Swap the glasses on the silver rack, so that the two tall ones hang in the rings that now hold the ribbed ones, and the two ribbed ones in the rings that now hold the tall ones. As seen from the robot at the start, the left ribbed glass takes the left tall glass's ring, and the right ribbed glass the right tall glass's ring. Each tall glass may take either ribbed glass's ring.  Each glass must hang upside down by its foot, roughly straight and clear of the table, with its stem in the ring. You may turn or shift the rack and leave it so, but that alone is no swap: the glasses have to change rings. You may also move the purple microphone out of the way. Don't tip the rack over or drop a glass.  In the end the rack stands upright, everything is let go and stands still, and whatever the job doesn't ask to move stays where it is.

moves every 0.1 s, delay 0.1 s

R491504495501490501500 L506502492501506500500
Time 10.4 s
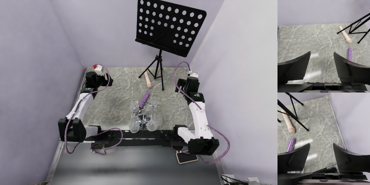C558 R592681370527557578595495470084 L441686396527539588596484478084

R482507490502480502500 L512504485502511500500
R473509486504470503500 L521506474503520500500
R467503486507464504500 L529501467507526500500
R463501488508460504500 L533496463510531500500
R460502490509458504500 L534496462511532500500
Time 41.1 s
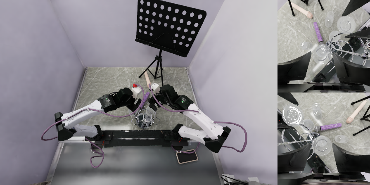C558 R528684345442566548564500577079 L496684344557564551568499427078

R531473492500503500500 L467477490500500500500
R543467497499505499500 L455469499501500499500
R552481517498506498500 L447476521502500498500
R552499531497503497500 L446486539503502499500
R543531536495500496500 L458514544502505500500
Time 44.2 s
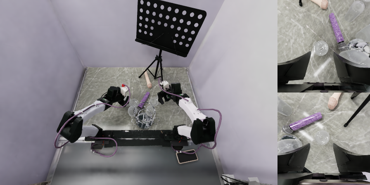C558 R553715371454570554579504561083 L478717369559559555568499427082

R491502516503501500500 L507500515505496497500
R494498511503501500500 L503498510503496498500
R496496507 L500495506503496498500
R496495506503500500500 L499497504501496499500
R496495506503499500500 L498498503501496499500
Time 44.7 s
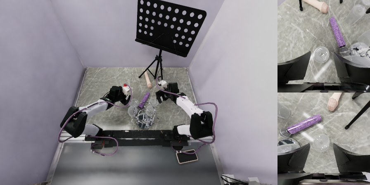C558 R551718375454570555580505560083 L481718373561556557568501427082

R496495505503499500500 L498499502500496499500
R497496505 L498499502500497499500
R498497504
R499497503501500500460 L499500500500499500460
R500497502501500500460 L499501500500499500460
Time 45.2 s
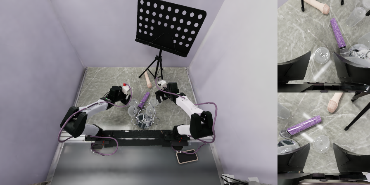C558 R550717375454569556579504561073 L480718374560555559570500429071

R500497502501500500460 L499501499500500500460
R500497502501500500460 L499501499500500500460
R500497502501500500460 L499501499500500500460
R500497502501500500460 L499501499500500500460
R500489502 L499493499
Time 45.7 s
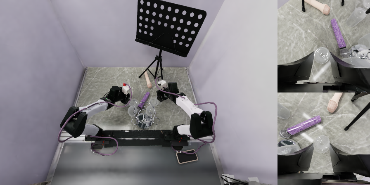C558 R550717375454569556580504561055 L480718374560554559570500429055

R500481502 L499485499
R500475502 L499478498
R500472501 L500471500
R500480498 L502472503
R501488496 L504472507503500499490
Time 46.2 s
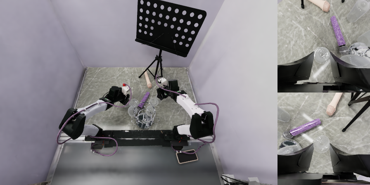C558 R550711377455569557580503560055 L479717371557559557571499429055

R501493495 L506473509504501498490
R501493496 L506473510505501497490
R500492497 L507473510506501496490
R500491498 L507473511507501496490
R500491499 L507474510507501496490
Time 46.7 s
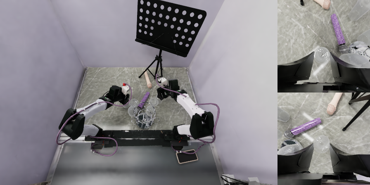C558 R550711376455570555580504560055 L478717371557560556571499430055

R500493500 L506479508506501497490
R499497500 L504488504503501498490
L502497501
hold
L501502499
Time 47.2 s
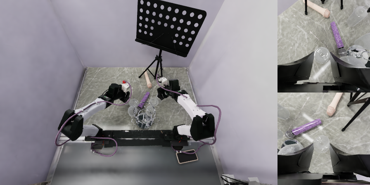C558 R550709376455569557580503560055 L480710374559555559571501429055

L501502499
L501502500
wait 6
R502492491500498500490 L497496494
R505485482500497501490 L494490488499499501490
R507473464501495501490 L490480476
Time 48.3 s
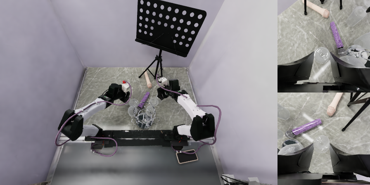C558 R550708375454569556580503561055 L480710373559555559570500429055

R509465450501493501490 L486471465498498502490
R508463436500491501490 L484464455497497503490
R507467429498490500490 L482464450496496504490
R505476422495490500490 L483469446493495505490
R502483419493490499490 L483476443491494506490
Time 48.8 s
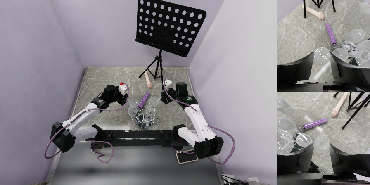C558 R552691358449562559575499566055 L478696361562553558568502427055

R497490419492490499490 L485482441490492507490
R493494422491490499490 L486485440490491507490
R495500434491494498490 L488488440491490508490
R498504446491498497490 L489489443492488508490
R501508462492503496490 L492491448493486508490
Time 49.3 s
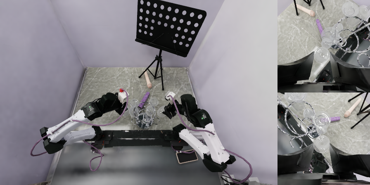C558 R546681325435560547558499581055 L481683333563559551563499423055

R503508473493507496490 L493493452494484508490
R504506484496511496490 L497497457496482509490
R504503490498513497490 L500499460498481509490
R502502493500513498490 L501501467500480508490
R500503494501513498490 L502501473501481506490
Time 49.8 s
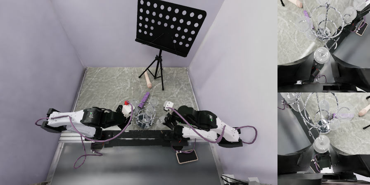C558 R544682311431563535548503588055 L486678309560566545563496422055

R497504492502512498490 L502501485503482505490
R494504490503512498490 L503501492504484504490
R491505498504516498490 L503502507506486504490
R487506507506521500490 L502503518506488503490
R491505517507522500490 L496502522507491503490
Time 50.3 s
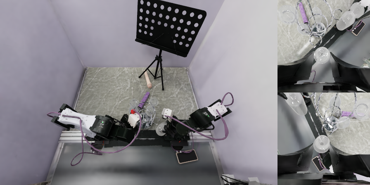C558 R541682300431566530544506590055 L493679297553571547570495429055

R495503517507516501490 L493500521507492503490
R499502515507511500490 L493499517507494502490
R501502514507508500490 L493500515507494502490
R501503514508507499490 L493500515507494502490
R501503513508506498490 L493500515507494503490
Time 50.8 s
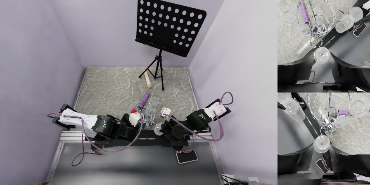C558 R539682302434565538555507583055 L494679298551571548572496430055

R501503512508505498490 L493500514507495503490
R501503509506503498490 L493500512506496503490
R500503506504502498490 L494500509504497502490
R501503504503501499490 L496500505503498501490
R501503502 L498500502
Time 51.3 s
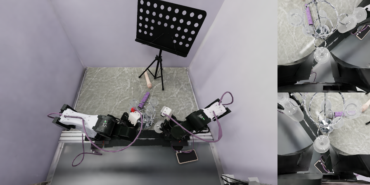C558 R539682304436563544558502581055 L492679302548569555575501434055

R501504502
R501503500
R500502499 L500501498
L500501498
L500500498
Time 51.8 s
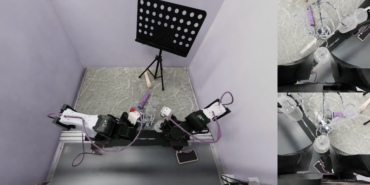C558 R539683305437563545559500581055 L492679302547568556575502434055

hold
R495502502 L503501504499501500490
R490504505 L506502509499502500490
R487505507 L508503511498503500490
R485503504497496501490 L510504511498504500490
R486499497496493502490 L508505504497505501490
R488497493496492503490 L505506499497505501490
